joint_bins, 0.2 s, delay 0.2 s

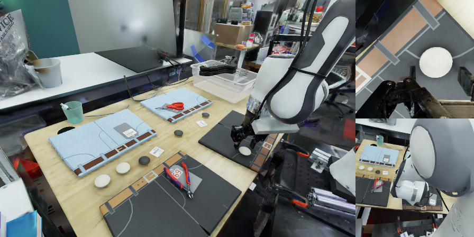R joints 32 12 -16 -164 33 177 31, 334 38 38, 1 -2 -100, 76 65 -1, 60. Camera 308 608 481, 42 -71 -56, -83 -55 7

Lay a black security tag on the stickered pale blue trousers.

112 133 135 141 142 119 103 173
